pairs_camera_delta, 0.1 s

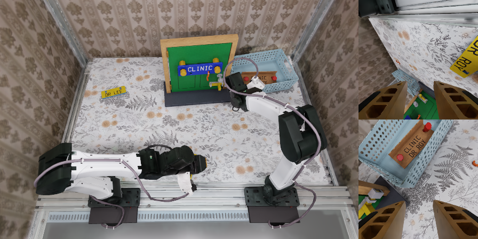R 288 -102 1015, 38 -18 91, 68 72 -14, 38. L 73 163 855, 67 8 73, -73 22 65, 38. Camera 950, -3 -49 -87

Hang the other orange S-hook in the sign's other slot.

R: position x=+43 y=+19 z=+14 rotation rx=-7.5 ry=+5.5 rz=+12.8 grip=+1 | L: position x=+0 y=+0 z=+0 grip=+1
